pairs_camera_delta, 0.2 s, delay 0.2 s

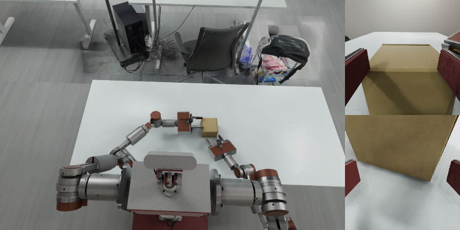R 276 161 1423, -33 -55 77, 93 -31 17, 84. L 190 53 1404, 100 -1 1, 2 89 -47, 66. Camera 1359, 1 -47 -88

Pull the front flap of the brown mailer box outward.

R: position x=-12 y=+1 z=+2 | L: position x=+0 y=+0 z=+0 grip=-1
